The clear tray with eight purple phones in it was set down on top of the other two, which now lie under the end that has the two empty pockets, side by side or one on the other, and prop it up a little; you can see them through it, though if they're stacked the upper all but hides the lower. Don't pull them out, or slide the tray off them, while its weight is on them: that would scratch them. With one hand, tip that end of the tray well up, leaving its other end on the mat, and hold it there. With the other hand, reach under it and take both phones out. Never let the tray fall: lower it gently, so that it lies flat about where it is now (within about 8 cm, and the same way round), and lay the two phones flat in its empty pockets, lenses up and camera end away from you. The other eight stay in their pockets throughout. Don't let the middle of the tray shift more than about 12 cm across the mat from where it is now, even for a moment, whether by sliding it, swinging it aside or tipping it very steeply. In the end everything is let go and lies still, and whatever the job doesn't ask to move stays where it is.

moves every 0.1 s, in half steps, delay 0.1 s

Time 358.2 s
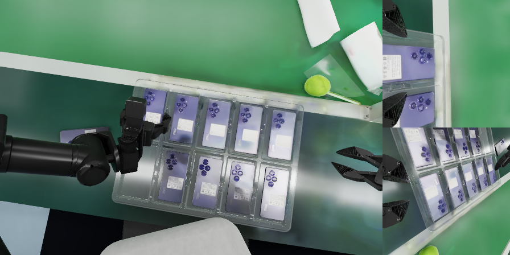C580 R606721267439571535550500587029e610657168 L472742309516575564597498477092e394640258

L508474531515526495500e478482490
L510472529515532495500e475478487
L505472524516536497500e470476484
L501472516516540499500e467474480
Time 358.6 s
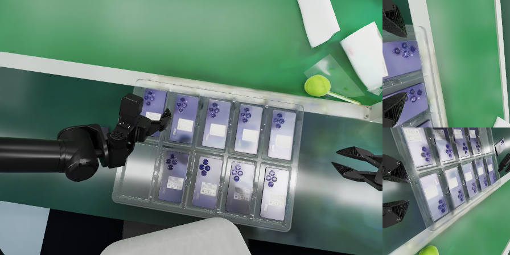C580 R606721267439571535550500587029e610657168 L476735315535566566589498455092e389636256

L493478506515542503500e467472476
L481484496511544506500e464472473
L471492486508546511500e463472469
L454504477505546515500e464472464
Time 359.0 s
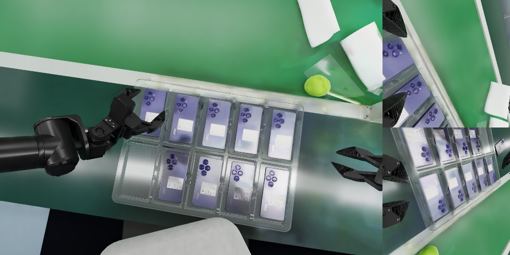C580 R606721267439571535550500587029e610657168 L474732313554563556569506427092e383631250

L441514469502546518500e466474464
L423522463499542523500e468476462
L408528460495538526500e469480459
L401532453491534526500e471482459
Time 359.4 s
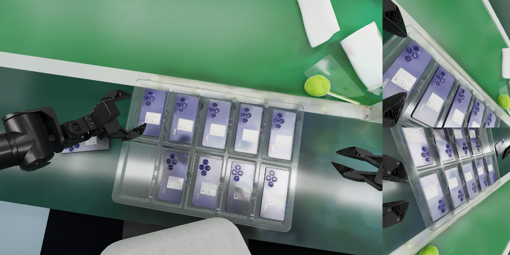C580 R606721267439571535550500587029e610657168 L461736304560572535539512409092e376626243

L389534455490528529500e473486459
L386532454487524527500e477488460
L385528456485520528500e480490463
L387526458485516528500e483492465
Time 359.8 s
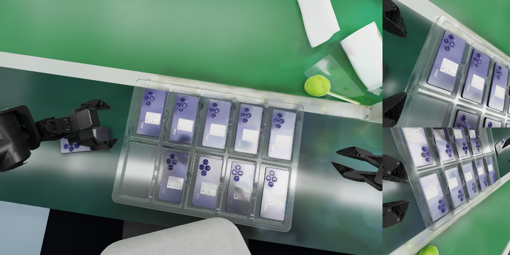C580 R606721267439571535550500587029e610657168 L438743294549586517518509402092e371624235

L398518462486512523500e485496468
L411514465488508519500e488496472
L427510472489506517500e491498477
L445508479490504512500e495500485
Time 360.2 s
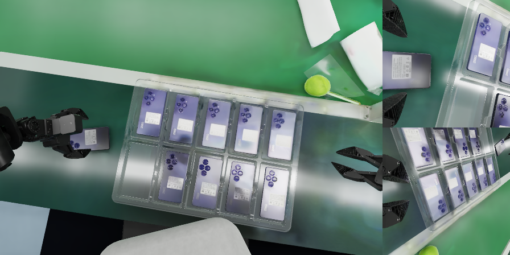C580 R606721267439571535550500587029e610657168 L420746286537593505510502401092e369623230

L467504488495502507500e496500491
L484502493e499498496
L495502495
hold
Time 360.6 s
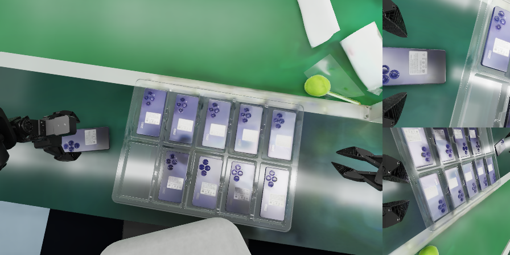C580 R606721267439571535550500587029e610657168 L416746285534594503509500400092e368622228

hold
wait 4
L502512500
L502524500
L499528494
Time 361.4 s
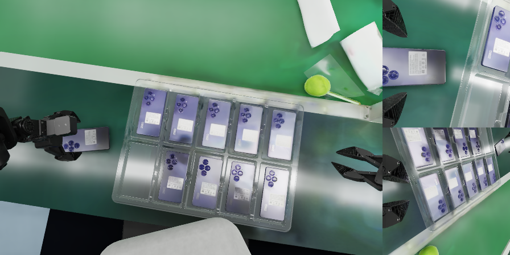C580 R606721267439571535550500587029e610657168 L417748285534594504509501400092e369623230

L498528492
L499530494
L499528494
L497520495
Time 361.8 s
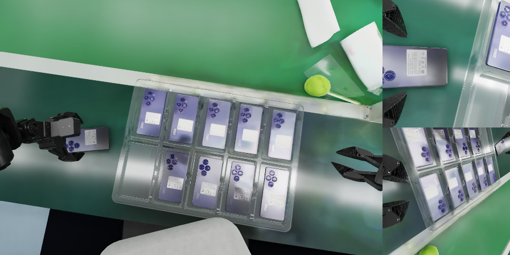C580 R606721267439571535550500587029e610657168 L417753285534594503509500400092e371624233

L499514494
L499508496500500500468
L499504496500500500468
L499502496498500500473
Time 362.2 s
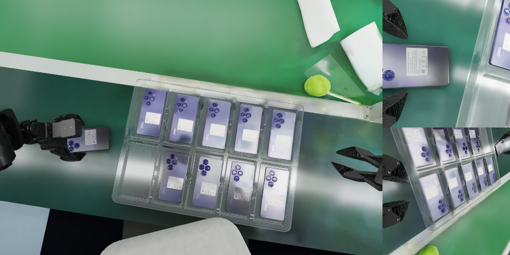C580 R606721267439571535550500587029e610657168 L416754285534594503509501400076e371624234

L497498495498500500485
L498496498500500500485
L498498498500500500485
L500488500
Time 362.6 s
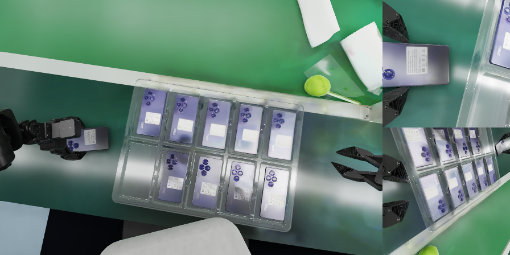C580 R606721267439571535550500587029e610657168 L416754284534594503509500400077e371624233

L500476500
L500470502
L500470502
L500470502
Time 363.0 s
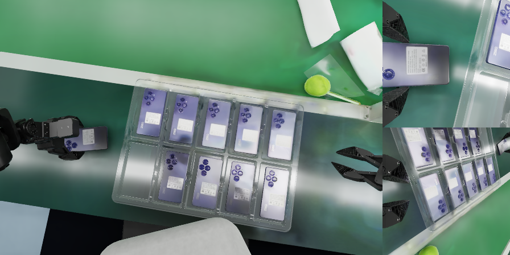C580 R606721267439571535550500587029e610657168 L416749284533594502508500400077e369623230

L502470502
L503470504
L503468504
L501470504
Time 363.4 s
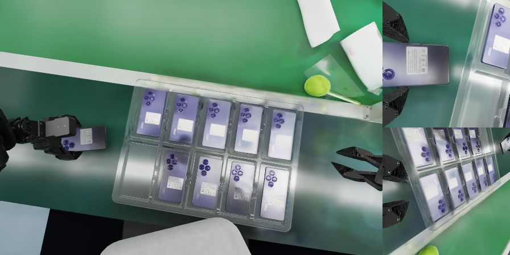C580 R606721267439571535550500587029e610657168 L416744284533594502508499400077e368622226

L501482504
L501492504
hold
hold
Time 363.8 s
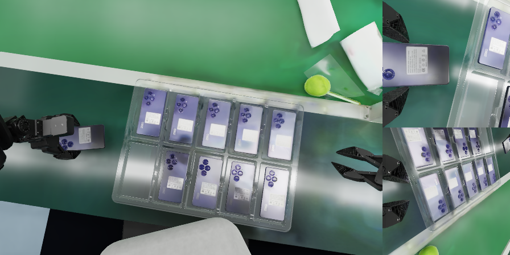C580 R606721267439571535550500587029e610657168 L416742284534594503509500400077e367622226

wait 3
L509498502502506500490e501500506
L534496507504524499490e510496529
L573492509506550499490e520494559
L604492501506574499490e534492585
L625494481504592499490e549494600
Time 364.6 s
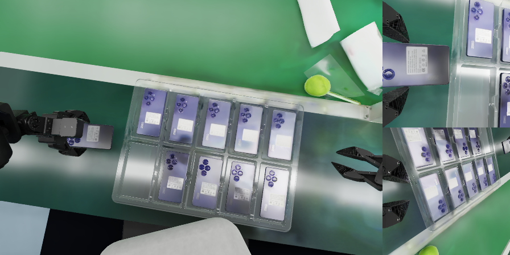C580 R606721267439571535550500587029e610657168 L429740286534594496476504403077e372621235

L632500455502604500490e565498609
L626506429500612500490e580502610
L606510411496616503490e591508604
L581514406495612505490e596514593
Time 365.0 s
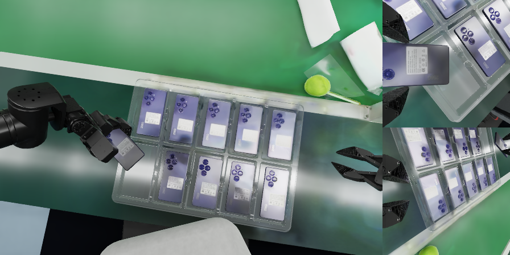C580 R606721267439571535550500587029e610657168 L453740273520594474414504450077e386621254

L556514415497602505490e595516576
L536514427497588505490e585516558
L520510447497566505490e568514541
L512508469496540503490e544510524
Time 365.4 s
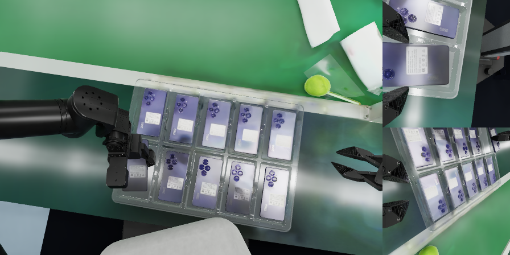C580 R606721267439571535550500587030e610657168 L461742259497594467401500511077e401623267

L505504487498516502490e518506511
L501502496
hold
L501502496
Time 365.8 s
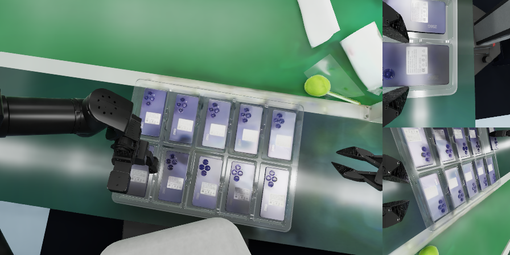C580 R606721267439571535550500587030e610657168 L461743258494594467402500518077e405624269

L501502496
L501502496
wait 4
L498512498
L498524498
L499528496
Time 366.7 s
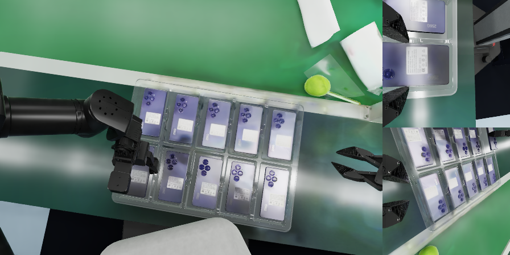C580 R606721267439571535550500587030e610657168 L461745258494594467402500518077e406626270

L499528496
L500528498
L498520498
L498516498
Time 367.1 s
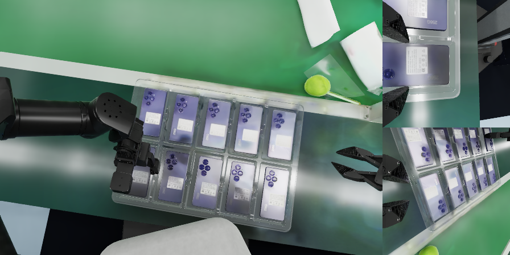C580 R606721267439571535550500587030e610657168 L461750257493594467402500518077e407628270

L500518500
L500516498
L500512498
L500508498500498500514
